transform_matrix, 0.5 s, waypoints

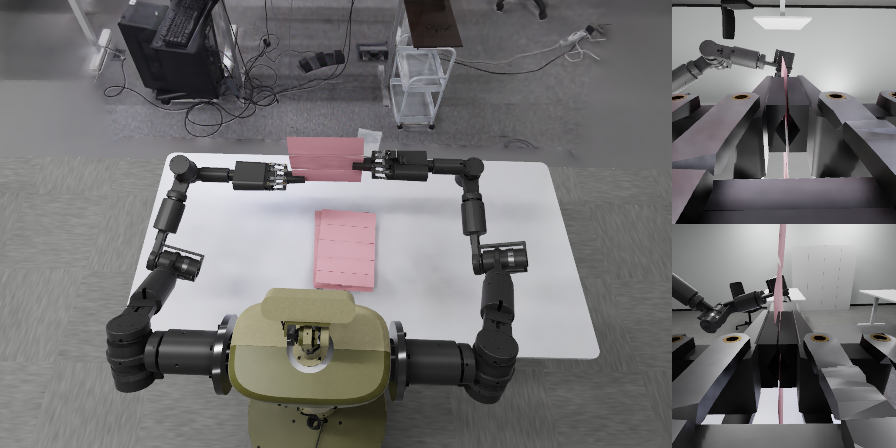R 552 -97 431, -1 100 -1, 100 1 -1, 1. L 549 74 354, 1 -100 -1, 100 1 -1, 1. Camera -142 -41 1379, 46 0 -89, 4 -100 2
right matrix: 0.012 1.000 -0.009 0.552 0.010 0.009 1.000 -0.097 1.000 -0.013 -0.010 0.431; gripper: 0.001
left matrix: -0.014 1.000 0.015 0.549 0.005 0.015 -1.000 0.074 -1.000 -0.014 -0.005 0.354; gripper: 0.001

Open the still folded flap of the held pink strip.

right matrix: 0.016 1.000 -0.011 0.552 0.011 0.010 1.000 -0.097 1.000 -0.016 -0.011 0.431; gripper: 0.000
left matrix: -0.020 1.000 0.019 0.551 0.005 0.019 -1.000 0.074 -1.000 -0.020 -0.005 0.354; gripper: 0.024
